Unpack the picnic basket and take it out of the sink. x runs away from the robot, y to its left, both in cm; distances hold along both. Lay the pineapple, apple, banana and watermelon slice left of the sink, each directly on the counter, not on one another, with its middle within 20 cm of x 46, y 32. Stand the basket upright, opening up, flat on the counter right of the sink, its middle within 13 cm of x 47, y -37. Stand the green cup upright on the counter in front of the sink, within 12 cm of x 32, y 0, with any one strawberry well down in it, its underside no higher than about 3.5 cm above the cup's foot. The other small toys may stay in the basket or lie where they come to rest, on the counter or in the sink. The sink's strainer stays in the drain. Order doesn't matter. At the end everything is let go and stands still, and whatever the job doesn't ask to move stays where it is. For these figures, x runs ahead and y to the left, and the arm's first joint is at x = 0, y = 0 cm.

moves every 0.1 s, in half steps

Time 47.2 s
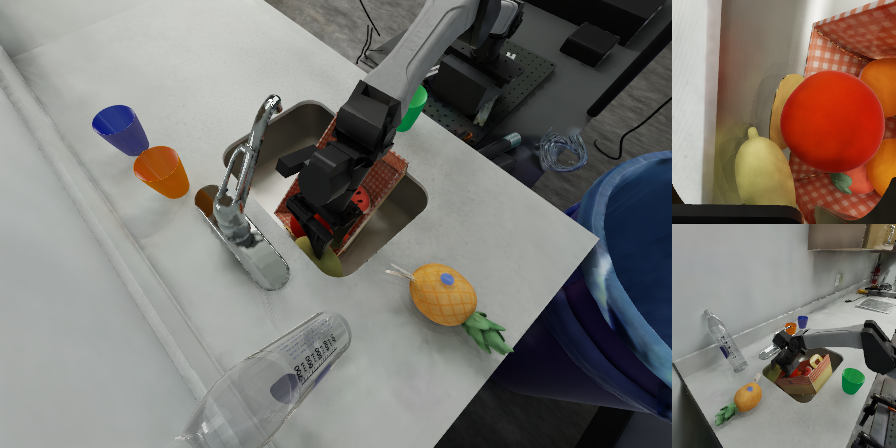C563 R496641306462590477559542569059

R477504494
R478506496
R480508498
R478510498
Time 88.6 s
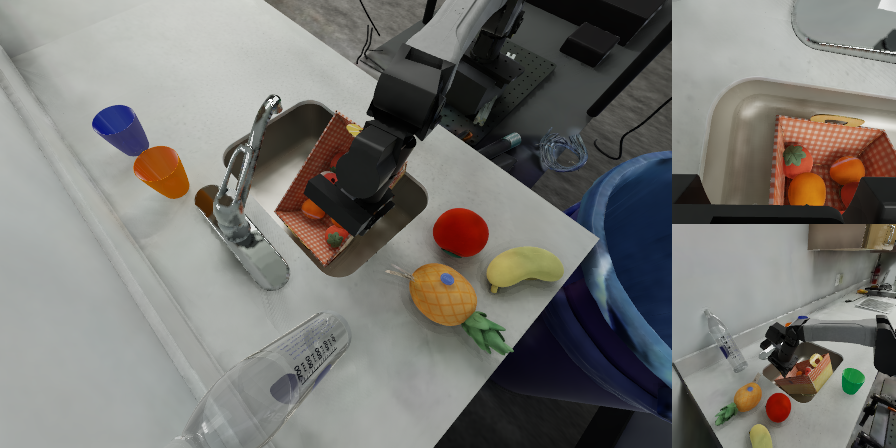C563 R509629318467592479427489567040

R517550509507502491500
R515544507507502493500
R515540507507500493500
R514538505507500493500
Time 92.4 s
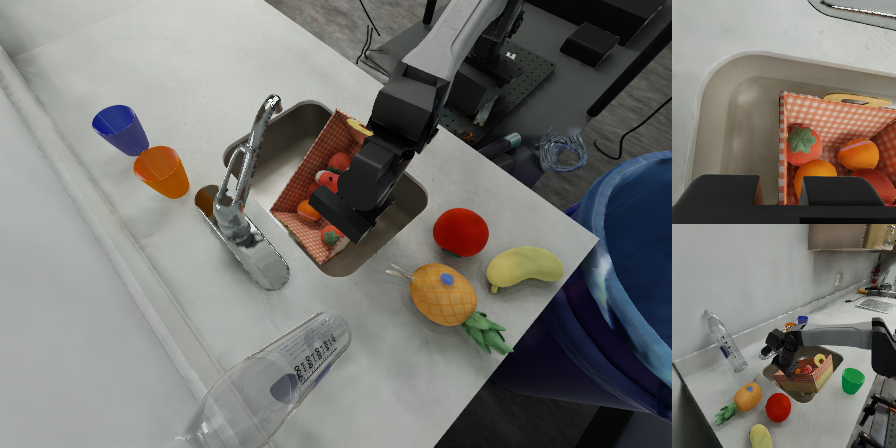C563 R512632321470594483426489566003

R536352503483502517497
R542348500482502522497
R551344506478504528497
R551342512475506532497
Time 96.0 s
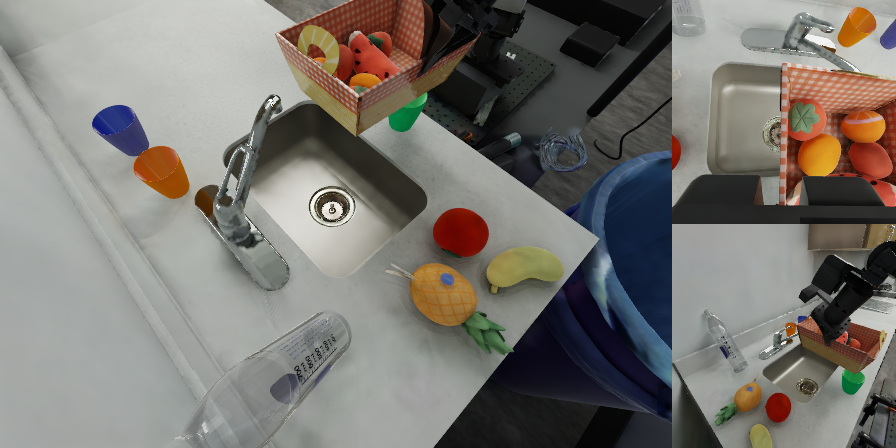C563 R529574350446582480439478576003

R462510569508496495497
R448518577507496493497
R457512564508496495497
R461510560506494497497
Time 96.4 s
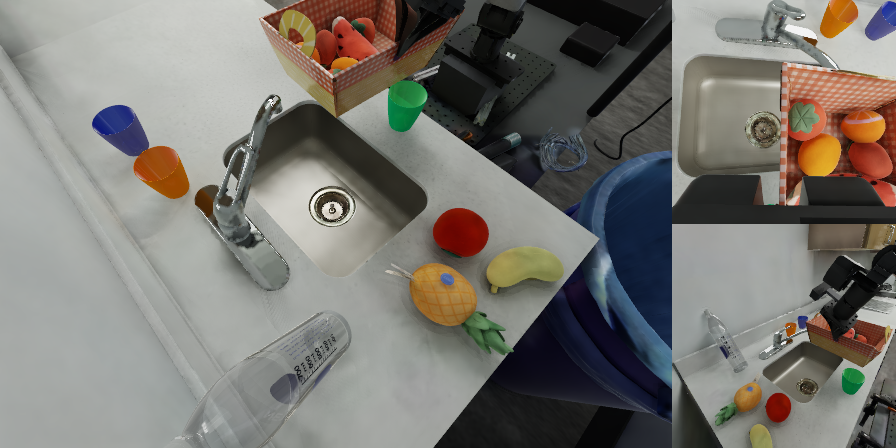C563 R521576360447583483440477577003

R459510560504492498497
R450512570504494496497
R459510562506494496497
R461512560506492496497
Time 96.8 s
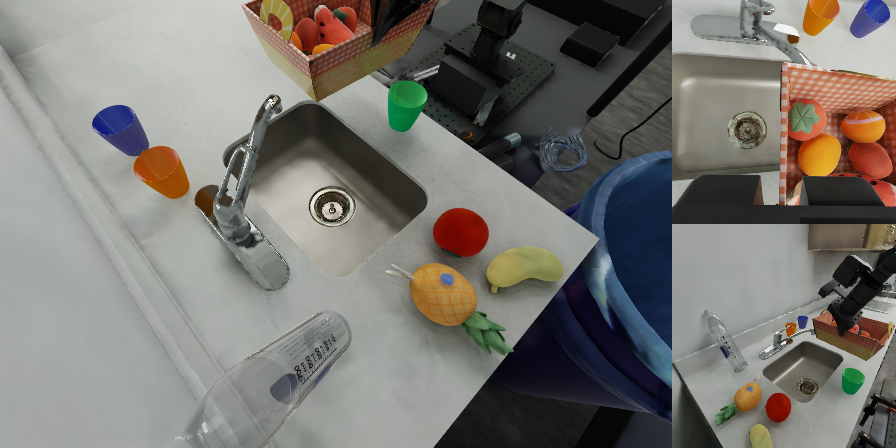C563 R513576369447583483440477577003

R459512558504490496497
R449514567502492496497
R461512556502494496497
R460514554504492496497
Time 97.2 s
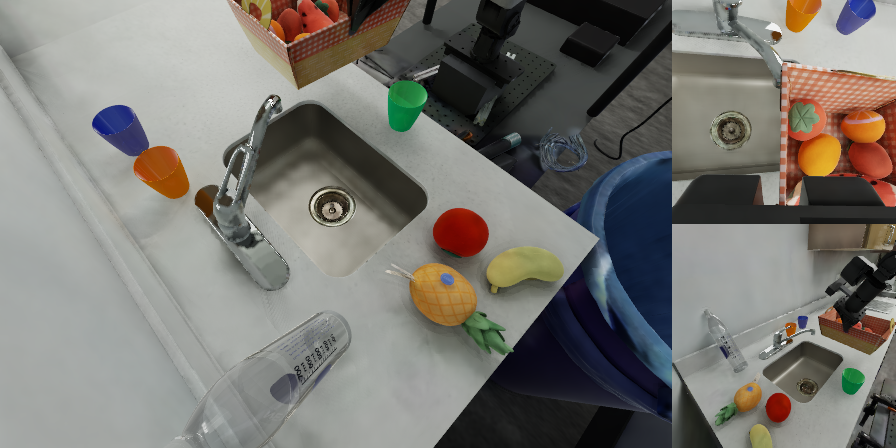C563 R505577378447583483440477577003

R456518550502490496497
R445522557502492496497
R456526548504492496497
R454534544505492494497
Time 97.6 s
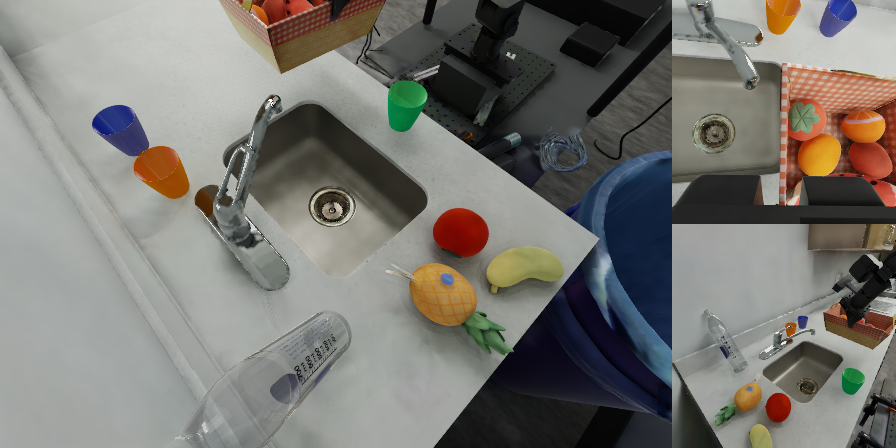C563 R497577386445582482441477577003

R445542541503492492497
R432550548503492490497
R443542537503494492497
R438532531502492496497
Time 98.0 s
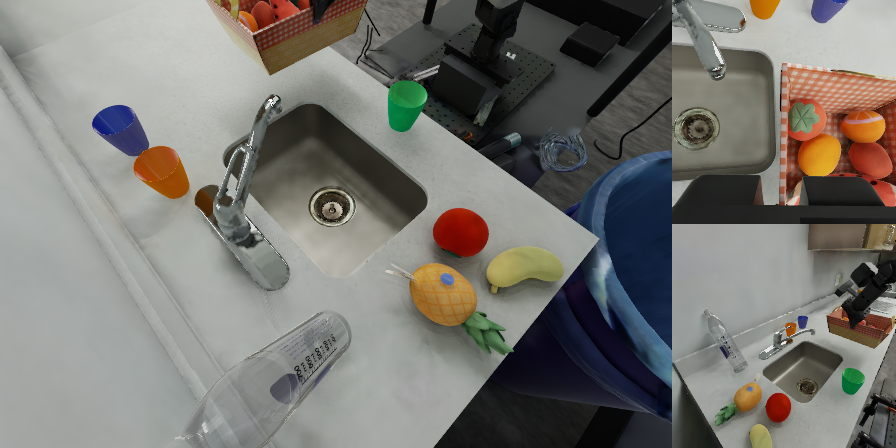C563 R489583394449585484440478576003

R430522528498492500497
R417526535498492500497
R434526532500494498497
R436534531500494498497
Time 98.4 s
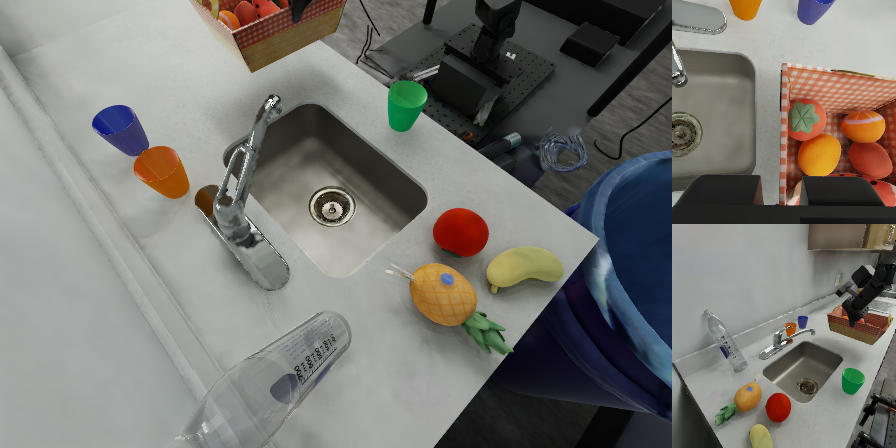C563 R479586399448584484439477576003

R432536530498492498497
R419538535498492500497
R438534529
R448548526
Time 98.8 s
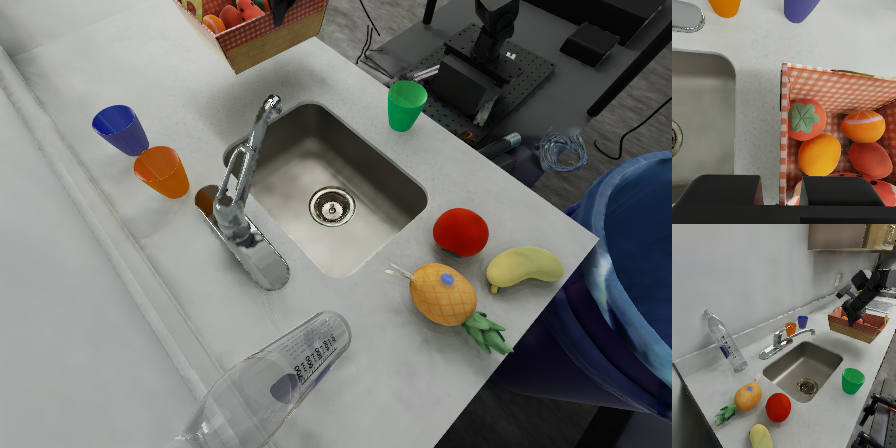C563 R470591404448584483439477576003

R452560520498494498497
R459552516
R477566514499496494497
R489568509499496494497
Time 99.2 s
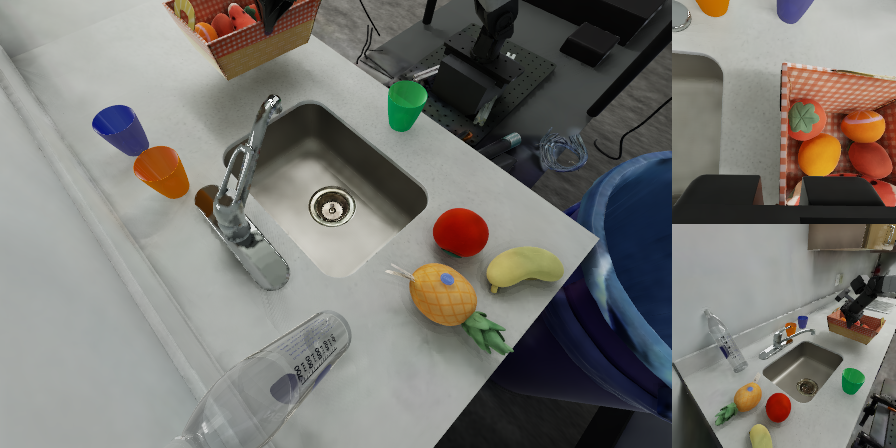C563 R464596405446582482439476576003

R495574506499496494497
R509574509501496488497
R509570509501496488497
R505562510501498490497
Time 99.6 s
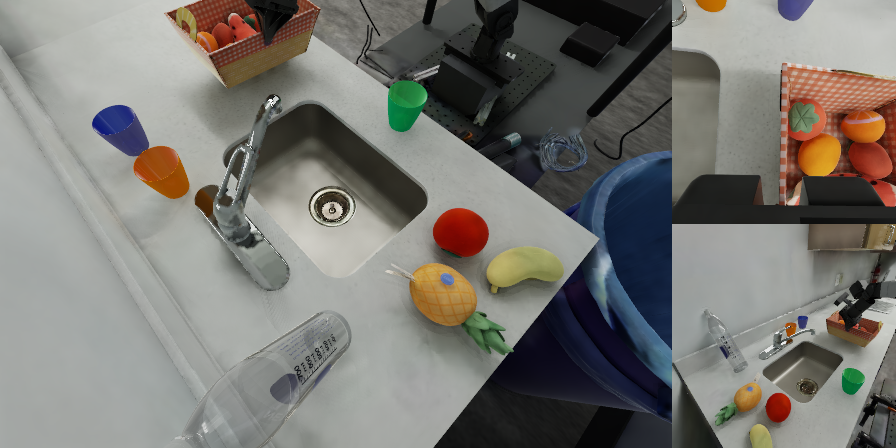C563 R463601405445582482439476575003

R505562510501498490497
R507558509501498488497
R507558509501498488497
R505558510501498490497
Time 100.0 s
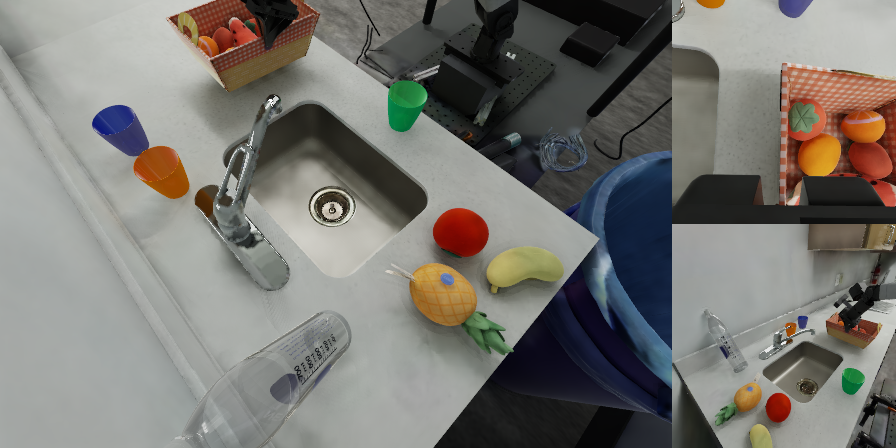C563 R463603405445582482439476575003

R507562509501498490497
R509564509501498488497
R509560509501498488497
R507552509501498488497
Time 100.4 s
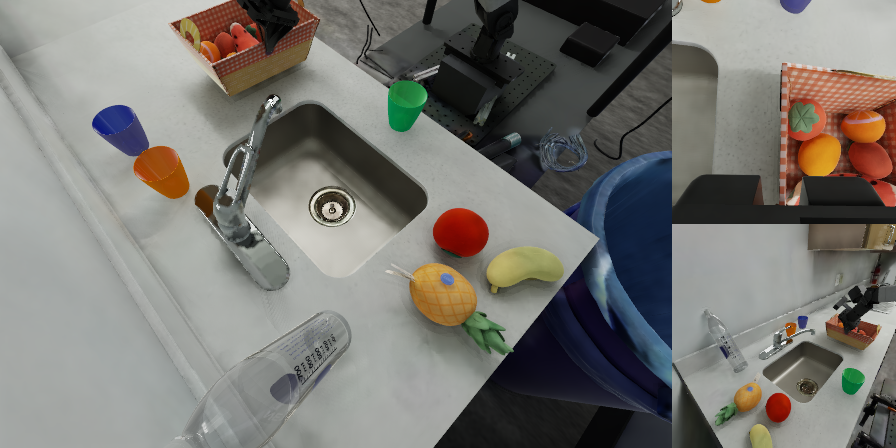C563 R463606405445582482439476575003

R507548509501498490497
R507546509501498490497
R507544509501498490497
R507542509501498490497
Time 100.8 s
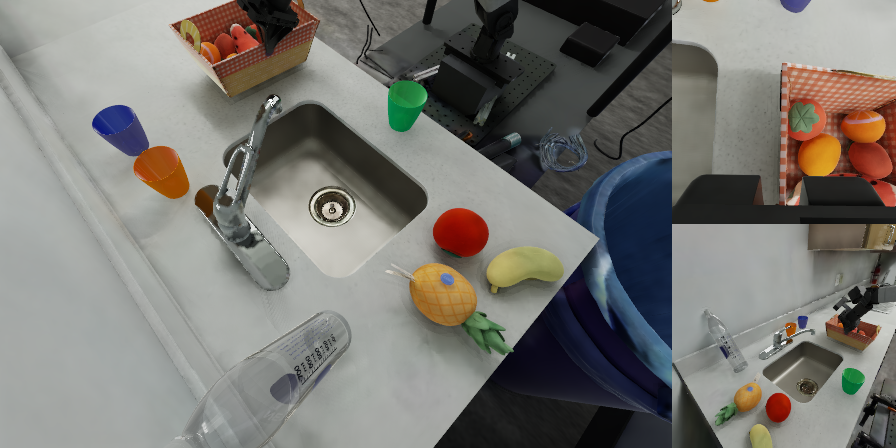C563 R463607405445582482439476575003

R507544509501498490497
R507538509501498490529
R507526507499498492529
R502510504500498496523
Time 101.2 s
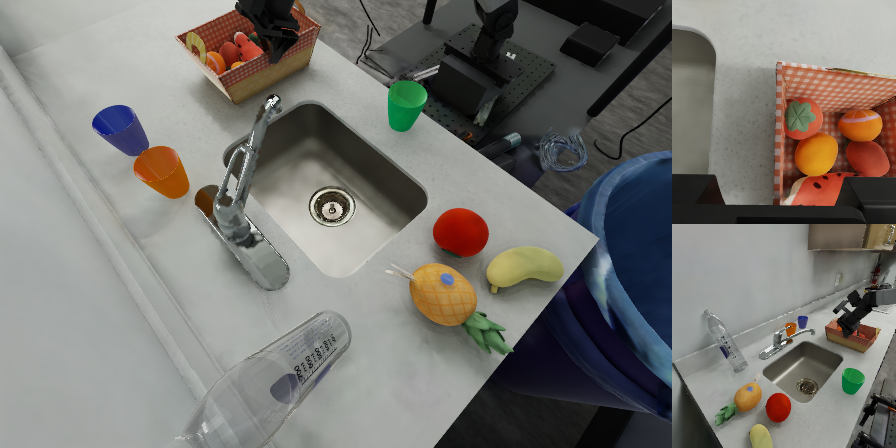C563 R464611406448584482437477575032

R504506500
R504506496
R504506496
R504506496
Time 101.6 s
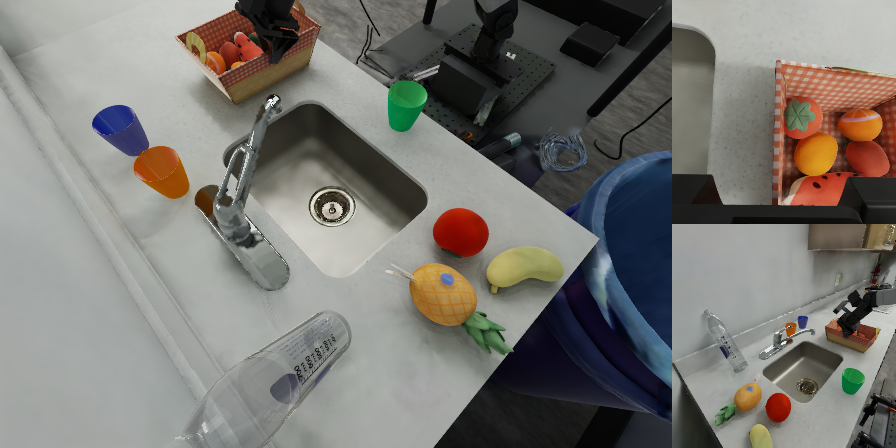C563 R464611407449584482437477574032

R504504498
hold
hold
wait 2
R500474498
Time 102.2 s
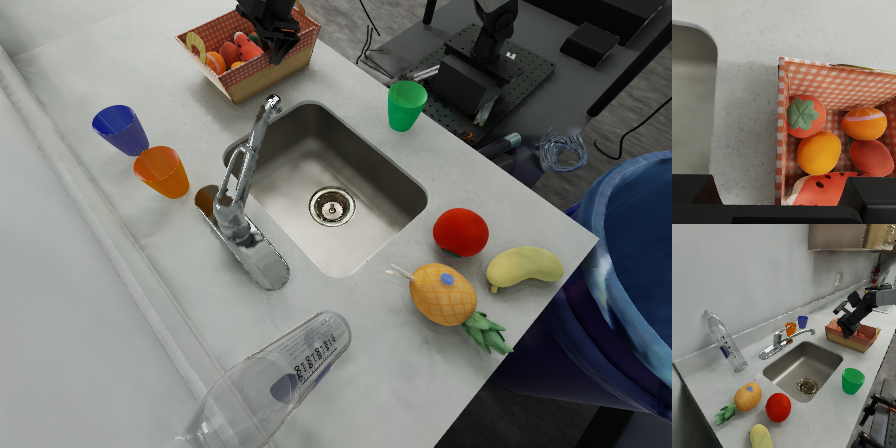C563 R465612407450585482436479574032

R500452500
R490424501496510504500
R478404500493518511500
R478418504489532509532
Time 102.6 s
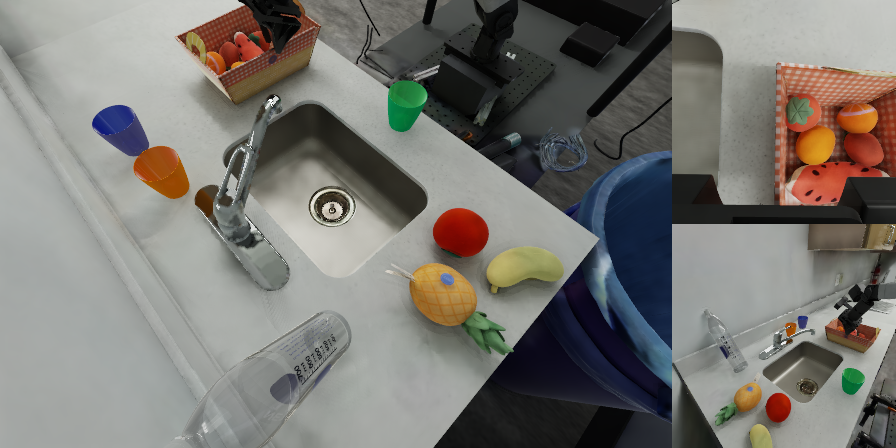C563 R466604406452586482438481577039

R483440511487544507532
R485464517486552503519
R488476521486556501500
R486482521486558501500
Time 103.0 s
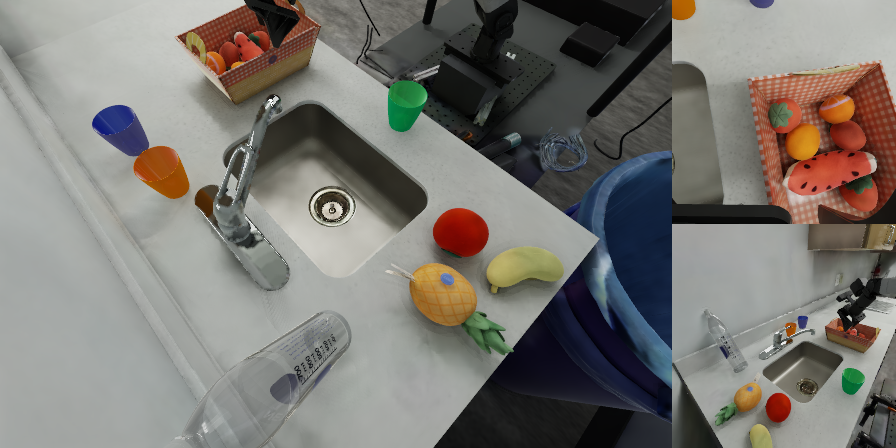C563 R465599407449585487457487589065

R486486521486558499500
R486490521486558499500
R484490521486558501500
R486488521488558501500
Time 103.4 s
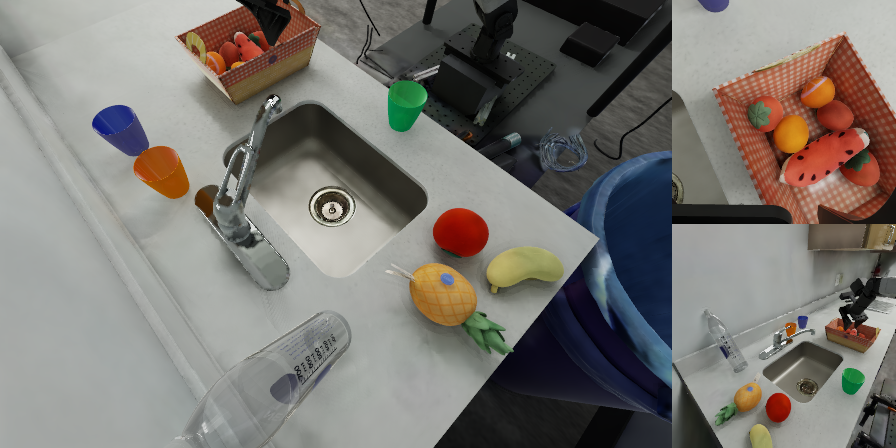C563 R465600409450587495481495598064

R486488521488558501500
R484488521486558503500
R484488521486560503500
R484490521486560503500
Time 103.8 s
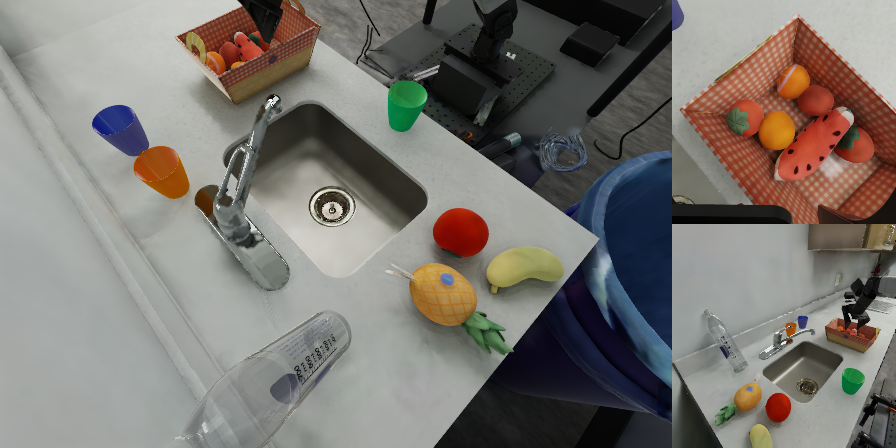C563 R464600411453588502507501600064

R482490520486560503500
R484490519486558503500
R484488519488558503500
R482488522488558505500
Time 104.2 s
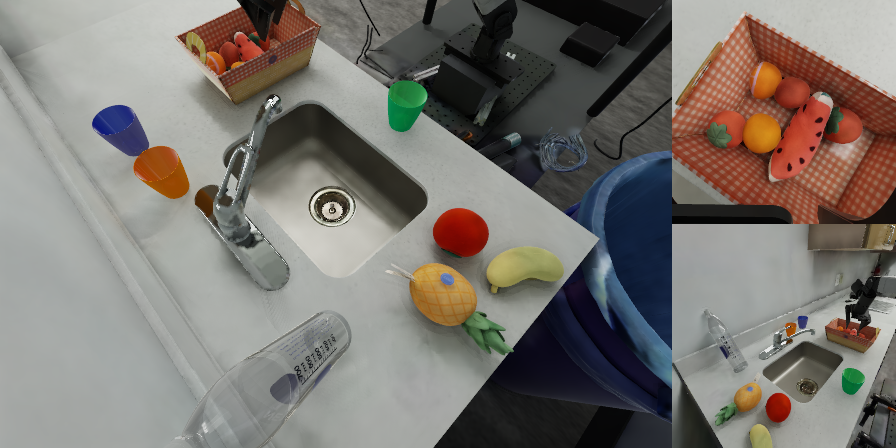C563 R464601413457590509533507594064

R480488520488558505500
R482490520486558505500
R482492520486558505500
R484490519490550505500
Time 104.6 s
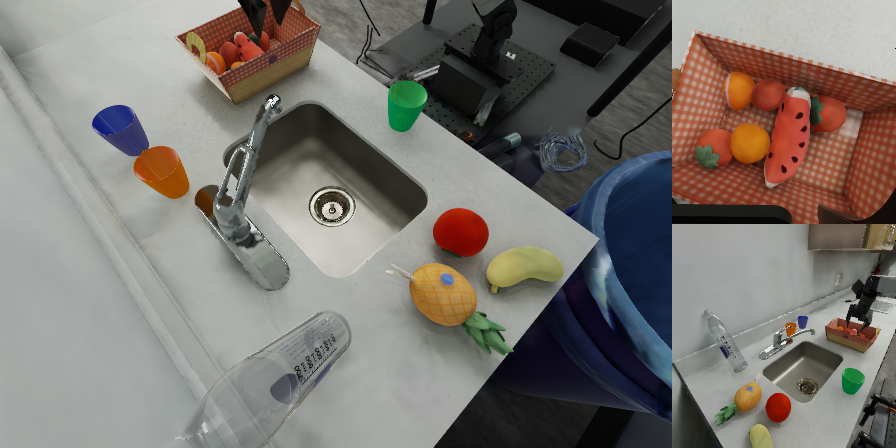C563 R464601415462592514557511582064

R483490515492542505500
R483488511497530506500
R483488509499518508500
R487488509501512508500
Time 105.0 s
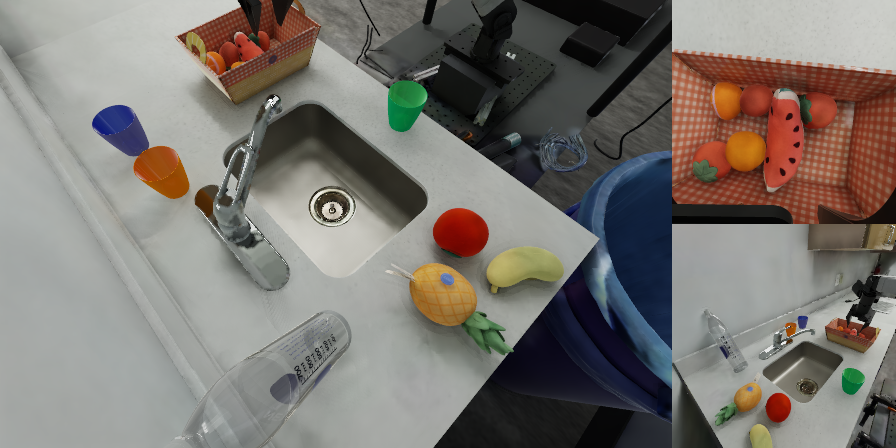C563 R463601416465592516567513573064

R489488511501508506500
R489488511503506506500
R489488511503506506500
R491490509503504506500
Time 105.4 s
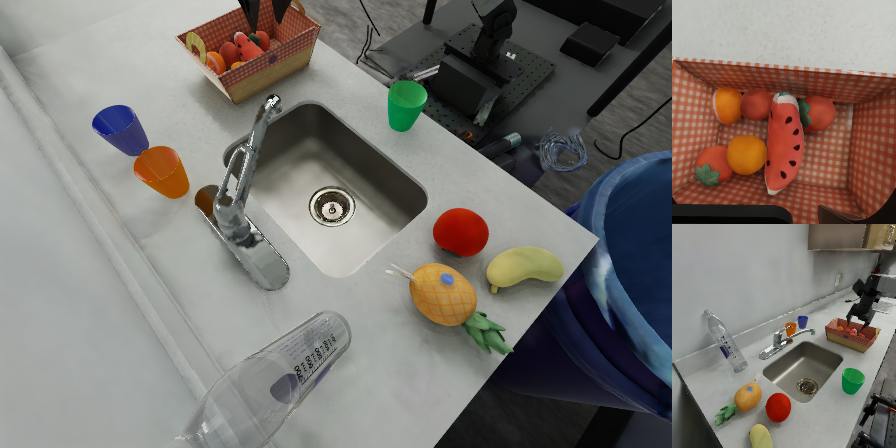C563 R462601416464592517568514572064

R494494504
R496496502
R496496500
hold
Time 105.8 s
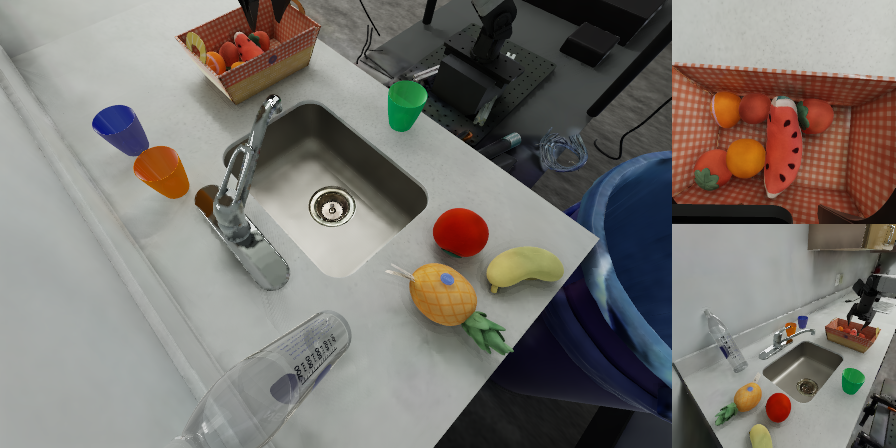C563 R462600417463591518569514571064

hold
hold
R496506500502508502500
R494512501506514503500
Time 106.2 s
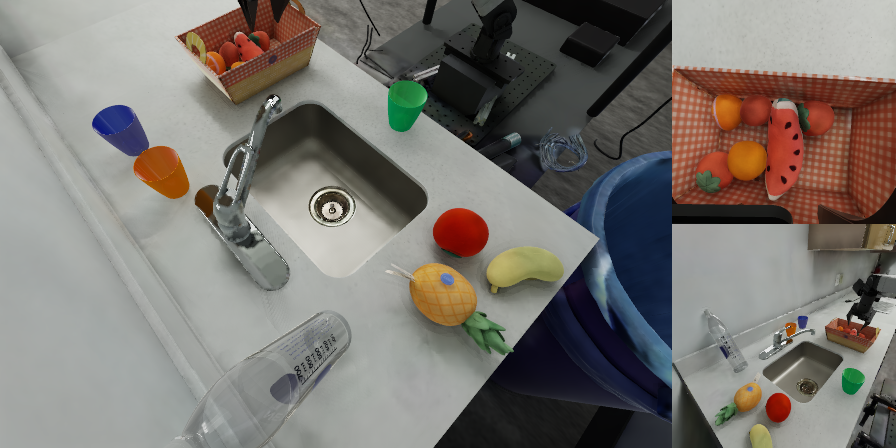C563 R461600417462591519570515570064

R490528501511524507500
R490546499514532505500
R495566506514528499500
R489576507512520497500
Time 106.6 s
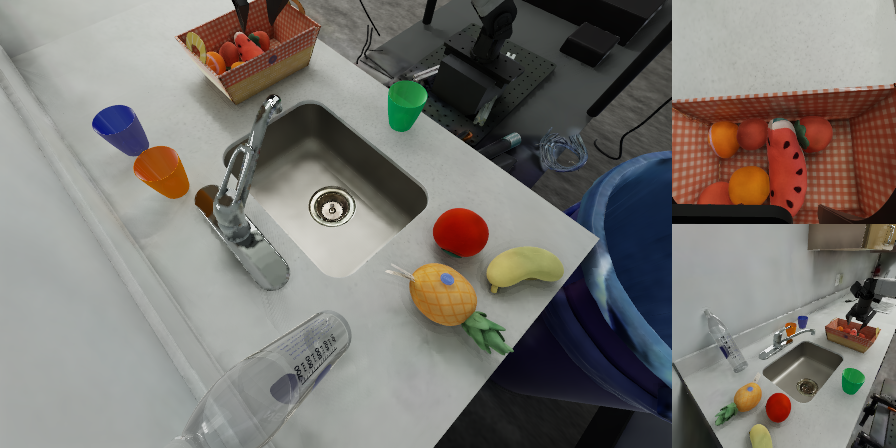C563 R456603420459586530578517560064

R487590513507512493500
R491596517505506490500
R501578510503502488500
R503566514503500490500
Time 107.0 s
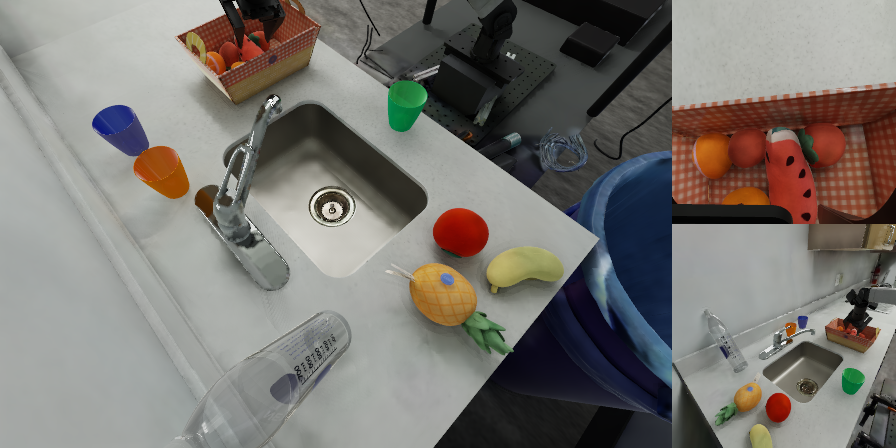C563 R452613421460586533580516558064

R501556516503500492500
R501556516503500490500
R509558513503498488500
R505552510501498490500
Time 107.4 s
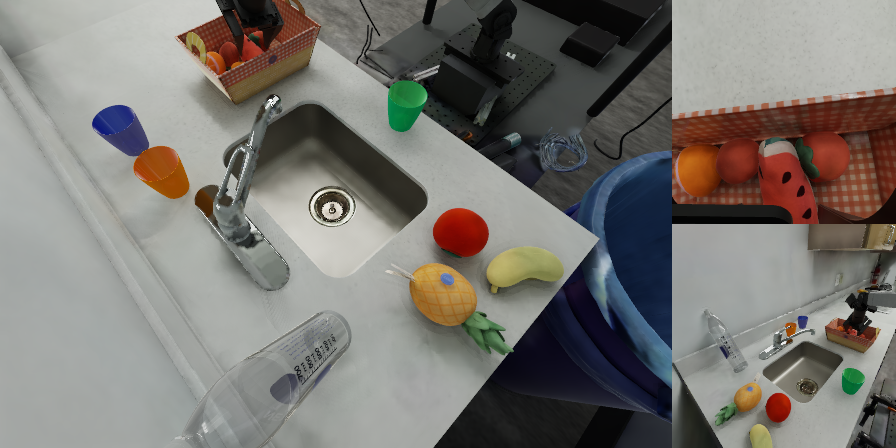C563 R450618423461586534581515556064

R505540508501496492500
R507538507501496492500
R504540506501496492500
R506544505501496490500
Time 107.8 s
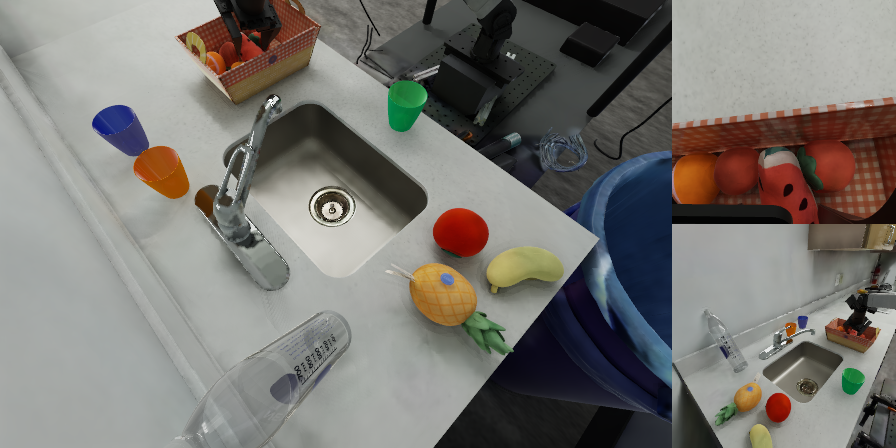C563 R449620424460585534581516556064

R508542503501494490500
R508532501501494492500
R508522499501494492500
R510520499501496492500
